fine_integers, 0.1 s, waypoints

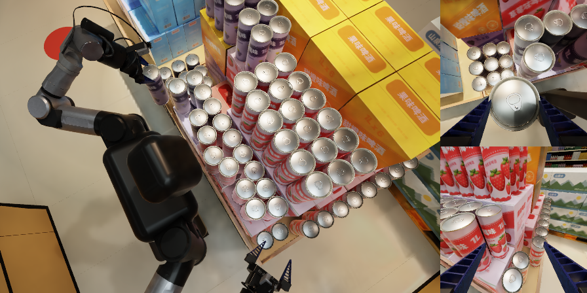R 245 -401 226, 88 40 -24, 42 -91 0, 103. L 169 459 260, 55 -15 -82, -23 -97 3, 78. Camera 132 -195 1145, 14 25 -96, 87 -50 0
24495,-40126,22645,-22378,-4881,-17457,10340,16910,45855,26027,28882,-3245,9080,7766

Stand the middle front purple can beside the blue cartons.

24495,-40126,22645,-22378,-4881,-17457,10340,20773,54333,27571,29674,946,8892,6566
